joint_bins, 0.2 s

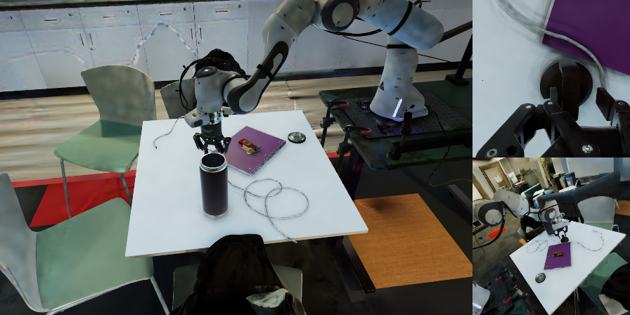R joints -2 64 11 -72 -13 133 -52, 723 82 54, -2 0 -100, -90 44 2, 50. Camera 813 1122 860, -13 -78 -61, -99 17 0

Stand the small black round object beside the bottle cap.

128 128 128 128 127 129 128 30
